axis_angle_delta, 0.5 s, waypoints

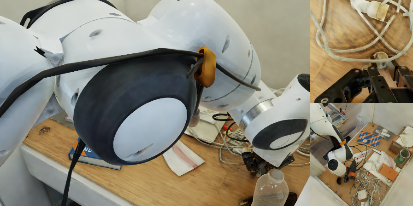R 690 -197 15, 10 15 -98, 70 -71 -3, 24. Camera 116 -314 662, 59 51 -62, 66 -76 0

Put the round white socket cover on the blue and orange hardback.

position: -2.8 0.6 6.7; rotation: -0.27 0.04 0.96 0.2; gripper: 0.0
